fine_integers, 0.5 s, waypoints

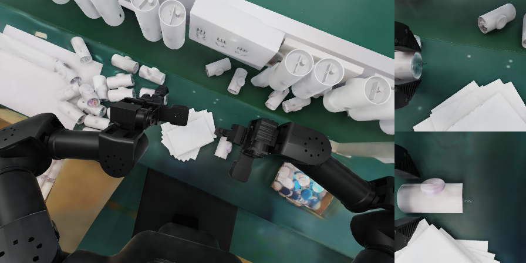R 326 -72 20, 3 17 -99, 13 98 17, 63. L 399 182 83, 45 2 -89, -89 -3 -45, 43. Camera 264 29 764, 7 2 -100, 23 -97 0
32599,-7228,1983,2078,31085,2641,6328,39873,18228,8309,-19862,19276,-4506,4338

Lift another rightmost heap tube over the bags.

32604,-7229,1985,2068,31097,2643,6438,40148,18245,8606,-19826,19189,-4612,3650
